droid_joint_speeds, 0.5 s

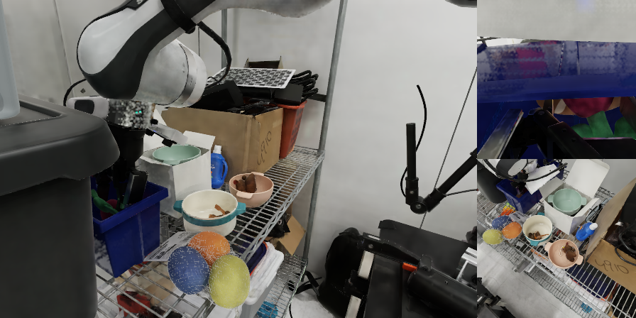R joints -7 64 19 -65 -3 134 -85, 788 110 88, 11 25 -96, -99 7 -9, 70. Camera 347 328 365, 52 -77 -37, -82 -57 3

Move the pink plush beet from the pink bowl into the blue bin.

[-0.27, -0.35, 0.18, -0.30, 0.10, -0.07, -0.11, 0.21]
